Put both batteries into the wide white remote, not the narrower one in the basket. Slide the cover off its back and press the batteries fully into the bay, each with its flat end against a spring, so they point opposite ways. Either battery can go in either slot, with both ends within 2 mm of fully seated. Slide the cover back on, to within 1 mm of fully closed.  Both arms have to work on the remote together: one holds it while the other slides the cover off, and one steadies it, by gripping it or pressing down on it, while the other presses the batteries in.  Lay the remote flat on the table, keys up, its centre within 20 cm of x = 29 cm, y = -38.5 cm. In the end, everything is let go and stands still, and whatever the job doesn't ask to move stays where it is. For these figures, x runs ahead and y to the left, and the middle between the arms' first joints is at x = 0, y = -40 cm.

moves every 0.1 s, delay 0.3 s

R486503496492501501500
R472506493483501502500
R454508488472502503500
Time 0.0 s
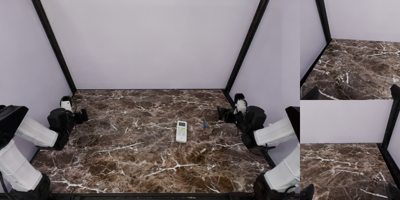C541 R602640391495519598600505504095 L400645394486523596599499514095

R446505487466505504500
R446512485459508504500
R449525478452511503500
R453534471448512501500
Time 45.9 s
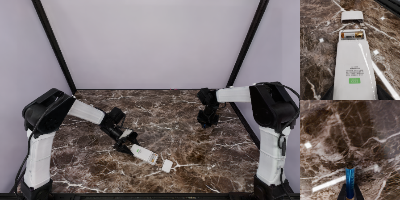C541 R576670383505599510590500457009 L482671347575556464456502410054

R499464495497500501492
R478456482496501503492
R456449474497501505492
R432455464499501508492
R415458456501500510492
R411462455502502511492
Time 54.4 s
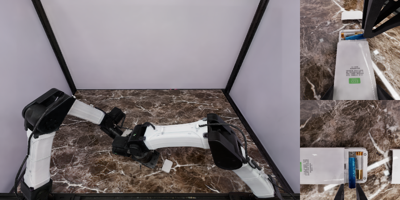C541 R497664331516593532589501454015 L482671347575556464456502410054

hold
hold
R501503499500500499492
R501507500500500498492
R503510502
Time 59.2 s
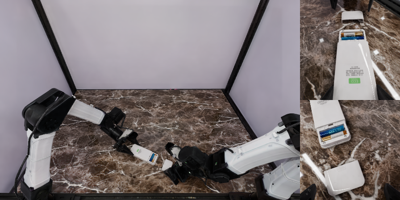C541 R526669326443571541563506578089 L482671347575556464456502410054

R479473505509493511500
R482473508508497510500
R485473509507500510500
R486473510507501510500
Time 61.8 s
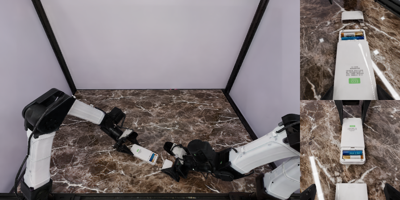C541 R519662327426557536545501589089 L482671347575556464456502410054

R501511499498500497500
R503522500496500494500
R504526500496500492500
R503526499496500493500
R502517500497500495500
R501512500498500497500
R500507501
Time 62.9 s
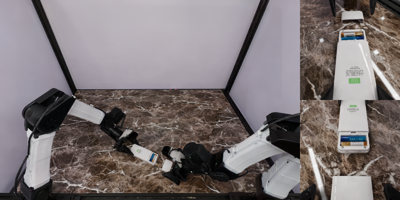C541 R521670326432565534545500589089 L482671347575556464456502410054

R500502501
hold
hold
hold
R499499501
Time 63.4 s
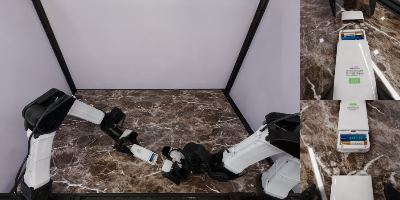C541 R521671327432566534545500589089 L482671347575556464456502410054

R499499500
hold
R499498500
hold
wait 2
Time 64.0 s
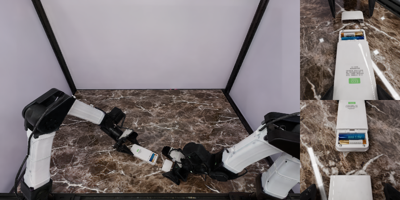C541 R521671327432566534545501589089 L482671347575556464456502410054

R499499500500500500460
R499499500500500500460
R499499500500500500465
R500500500500500500488
R501500499500500500489
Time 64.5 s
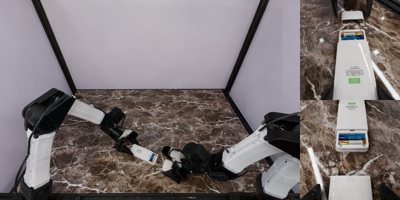C541 R521671327432565534545501589054 L482671347575556464456502410054

R501500499500500500489
R498488501501500503490
R496476502502500505490
R489471505503500506490
R484471509503500506490
R479487512501500502490
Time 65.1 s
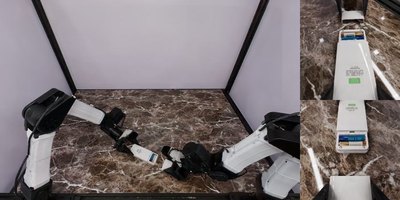C541 R520669327431564534545501589054 L482671347575556464456502410054

R479502512499500498490
R483512511498500495490
R488517509497500494490
R494514506498500495490
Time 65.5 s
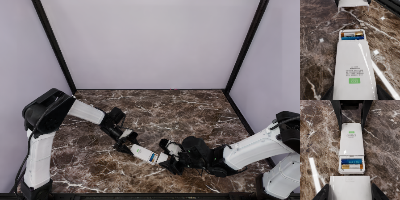C541 R513660331426557537545501589054 L482671347575556464456502410054

R496511505498500496490
R499509502499500497490
R501507501499500497490
R503507500
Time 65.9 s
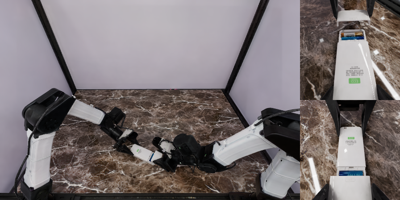C541 R509663333428559536545501589054 L482671347575556464456502410054

R503506500
R503506501
R503506501
R502506500
R502504500
R501502500
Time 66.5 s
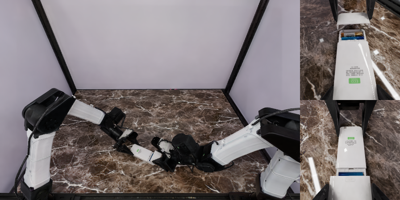C541 R508664334429560536546501589054 L482671347575556464456502410054

hold
hold
hold
R499505500500500499490
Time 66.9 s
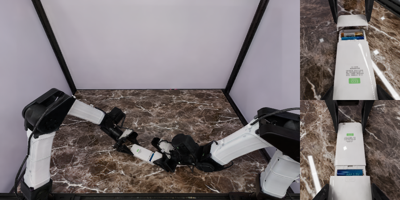C541 R509665334430562535546501589054 L482671347575556464456502410054

R498512501499499497490
R498515501499499496490
R498515501499499496490
R499509500
R500504500
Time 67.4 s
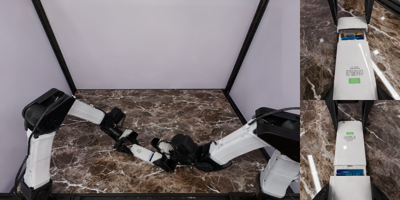C541 R509667334431564534546501589054 L482671347575556464456502410054

hold
hold
hold
hold
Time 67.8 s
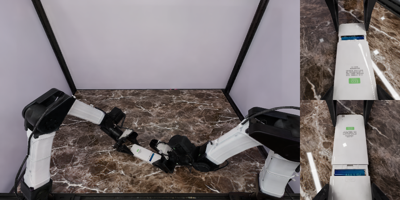C541 R508669334432565534545501589054 L482671347575556464456502410054

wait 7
R498504500
R496507501499500499490
R492506504
R489506506499501499490
R489505506
R489504507499501499490
R492504504
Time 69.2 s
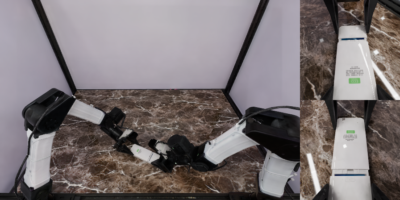C541 R506669335431564534545501589054 L482671348575556464456502410054

R494504503
R496505501 L502500498
R496505501 L503500498
R496504501 L503500498
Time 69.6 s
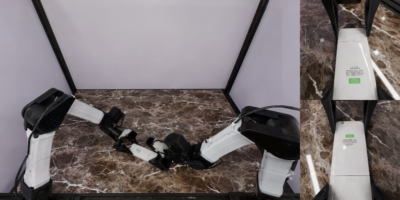C541 R504669337431564535545501589054 L481671348575556465457502410054

R496504501 L503500498
R496504501 L502500498
R496504501 L502500498
R496504501 L502500498
R496504501 L502500498
R496504501 L502500498
R496504501 L502500498
R496504501 L502500498
R496504501499500500527 L502500498
R497504500499500499527 L502500498
R505497496502500499536 L502500499
R514483493505499500516 L497501505
R527469489512496499510 L494500509
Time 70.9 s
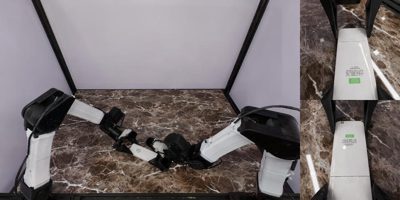C541 R504671337432565534545501589079 L482671346574556463455501411054

R539460486517494497500 L494501509
R544453492527491495500 L497482508495487505490
R543452500534489492500 L501464506489477509490
R539458509541487488500 L510451506480462512490
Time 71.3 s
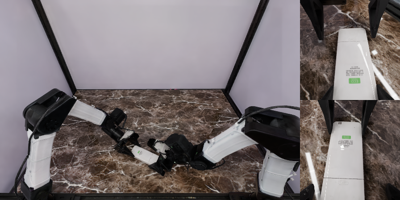C541 R509666335431563536543495590094 L483671346574556463455501411054

R535463517545486485500 L518442509474451512490
R531467525547486484500 L526448511467444506490
R528469529548486484500 L529458512462440500490
R523466529549485485500 L527465515456438491490
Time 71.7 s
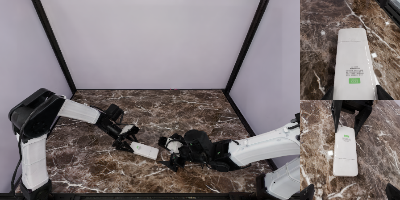C541 R518649336428551546531463588094 L483660348577559477481486403054

R518461526550483487500 L528462518454437484490
R514457525551481488500 L530453521453439473490
R510454525551480489500 L532444524452441464490
R499460524545481491500 L532440524450446456490
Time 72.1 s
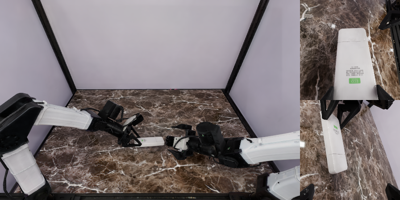C541 R526641348429540558513427567094 L489653347581559495528454415054

R488467522538483492500 L531437524449450450490
R479477515526486496500 L530435523450457445490
R477479511518490499500 L528437521451464442490
R483479506513494503500 L521448518459473449490
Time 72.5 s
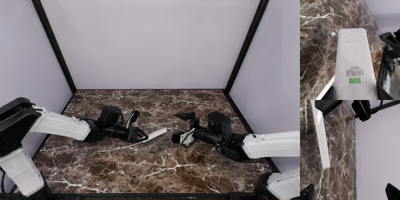C541 R530633359424526560495406535094 L497646349589544515546420461054

R488482504509497504500 L513454514469481457490
R492484501506498504500 L504457511484487469490
R494485499505498504500 L501462508494491478490
R496485499504498504500 L499472504500494486490
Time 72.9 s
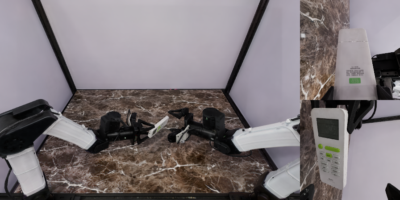C541 R524631363421522557490403523094 L505637353594518529515402512054

R496486498504499503500 L499480502502496490490
R496487498504499503500 L499484501503497493490
R496487498504499503500 L500486500504497494490
R498488499503499503500 L500488500504497495490
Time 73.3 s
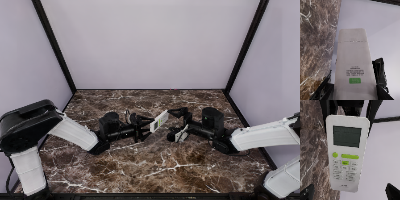C541 R524631363420521557490403522094 L506631355594508534501402521054

R499490499502500503500 L500490500504498496490
R499493499 L499493501503499497490
R499495499 L499496501
R500496499
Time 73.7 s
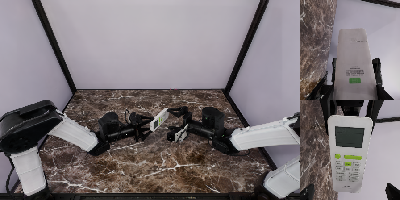C541 R523629364420519557491402520094 L506628355593504536497402519054

R500497498 L500502501
R500498499 L500503500
L500503500
R500502500
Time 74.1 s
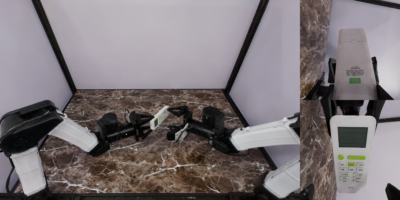C541 R523628364420517557492402519094 L506627355593501536494402517054

R500503500
R500503500
R500503500
R500503500
R500502500
R500502500
R491504505500500501500
R482505510500500502500
R477506514500500503494
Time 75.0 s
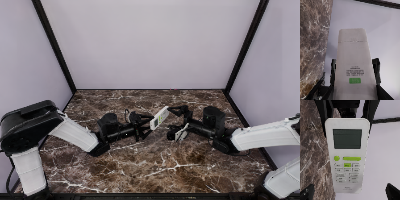C541 R523627363420517557493402519094 L506627355593501536495402517054

R478506516500501502494
R486501514501502502495
R490498512502502502500
R495498508502502502500
R498500505
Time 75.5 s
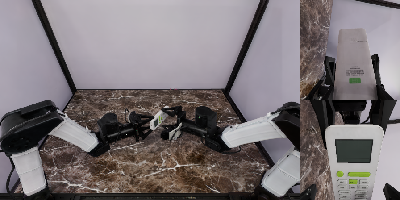C541 R516630367419517556494402520088 L506627355593501536495402517054

R499501504
R500501503
R500502503
R500503503
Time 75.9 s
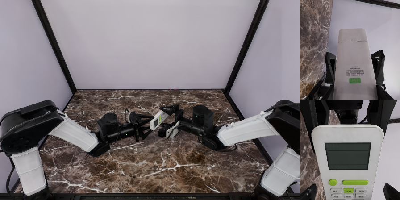C541 R515629368419515556495402519088 L506628355593502536495402517054

R500503503
R500501502
hold
hold
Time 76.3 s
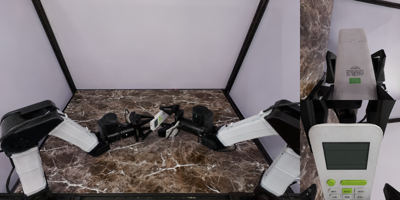C541 R515630369419515557495402519088 L506628355593502536495402517054

hold
hold
hold
hold
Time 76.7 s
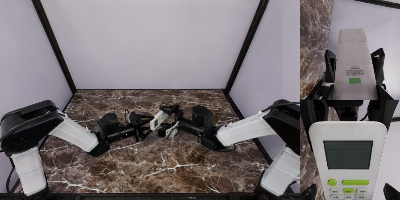C541 R515630369419514557496402519088 L506628355593502536495402517054

R500500500500500500460
R500500500500500500460
R500500500500500500467
R500499500500500500487
R500499500500500500488
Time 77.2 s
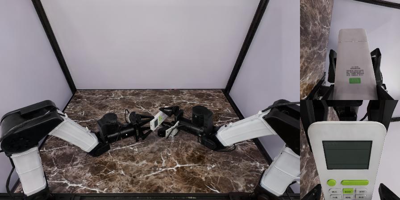C541 R515630369419515557495402519055 L506627355593501536495402517054

R500499500500500500488
L499501500499500500527
L499501500499500500527
L480497492499500500530
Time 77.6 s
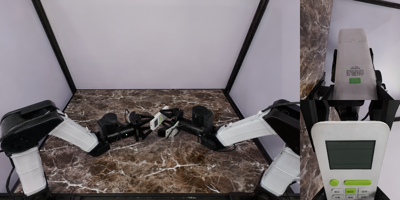C541 R515630369419515557495402519055 L506627355593501536495402517054

L463494484500500500510
R503507498494501493490 L441487475500500500506
R506515496488502485490 L432474473502500497500
R511525494480503475490 L444474476502502497500
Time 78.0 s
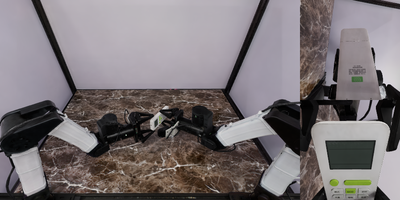C541 R515630369419515557495402519055 L502630353593505537498402519087

R515530491475503469490 L459484479501503498500
R519540488471504463490 L482498487499504501500
R524553484467504459490 L494509491496504503500
R529562479465504456490 L500510495496503503500
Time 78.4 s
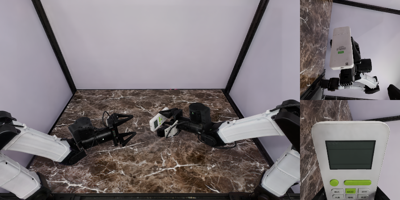C541 R515631369424533556483407531055 L482620347592498540492401514087

R532567477463503454490 L500507497497502502500
R535571475462504453490 L500505498498502501500
R538568472461504453490 L500504498
R540564469462504454490 L500503498
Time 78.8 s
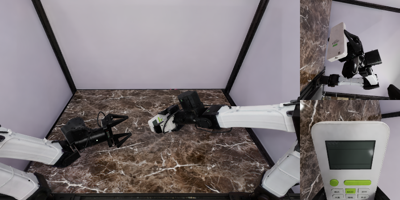C541 R517638369442567546458427554055 L480621345592500538494401516087

R541560468462504455490 L500503499
R540558468468503462490 L500502500
R538556468473503469490
R534545470481502478490
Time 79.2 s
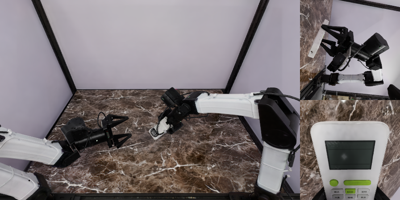C541 R519651368470592526442461571055 L480622344593501537494402516087

R526532477487501485490
R518519484492500491490
R514515486493500493490
R514513486493499494490
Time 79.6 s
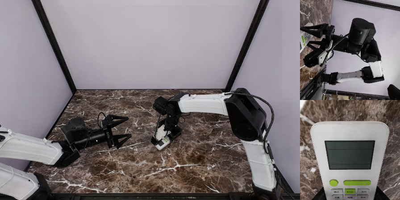C541 R526666363495600505438493578055 L480622344593501536495402517087

R514513486493499494490
R513511486494499494526
R513510486494499494526
R514509486494499494521
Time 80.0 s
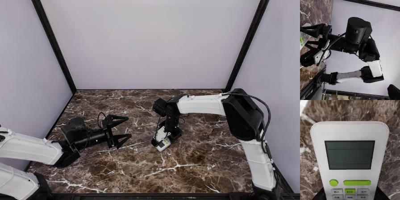C541 R526667363496600505438494578055 L480622344593501536494402517087

R513508486494499494500
R513494487494499495505
R512480488495500495505
R510464490495500496500
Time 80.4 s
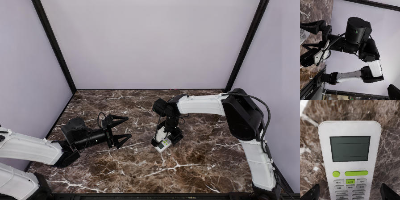C541 R526667363497600504438494578079 L480622344593501536494402517087

R507449493497500497500
R506450494
R508457492
R511470489497500498500
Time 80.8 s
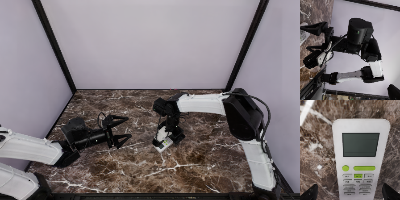C541 R527664362500600501438499578084 L480622344593501536495402518087

R510480490497500498500
R508485491
R506486494
R505486496
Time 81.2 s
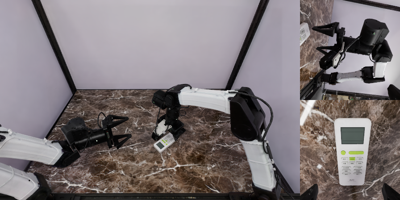C541 R527655362500600501438499578084 L480622344593501536495402518088

R504486496
R503487497
R502489499
R501495499
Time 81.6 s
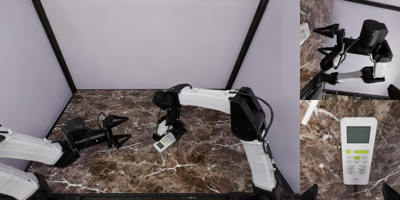C541 R528654361501600500438501578084 L480622344593501536495402518088

hold
R501503500
R500503500
R500503500
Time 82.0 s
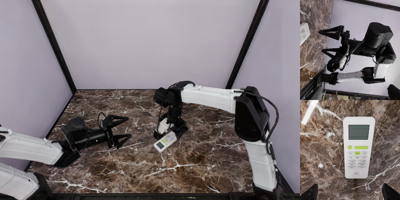C541 R529650361500600501438500578084 L480622344593501536495402518088

R500503500
R500503500
R500503500
R500503500
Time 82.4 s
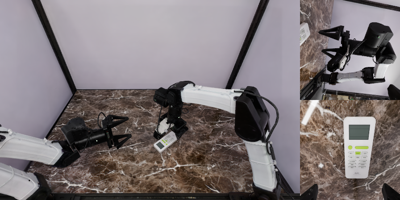C541 R529650360500600501438500578084 L480622344593501536495402518088

R500503500
R500503500
R500503500
R500503499
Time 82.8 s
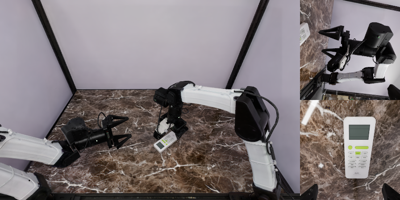C541 R529650360500600501438500578084 L480622344593501536495402518088

R501503499
R501503499
R501503499
R501503499
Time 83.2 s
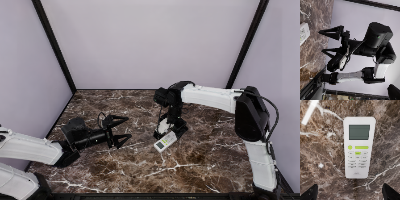C541 R529650360500600501438500578084 L480622344593501536495402518088

R501503499
R501503499
R501503499
R501502499
done
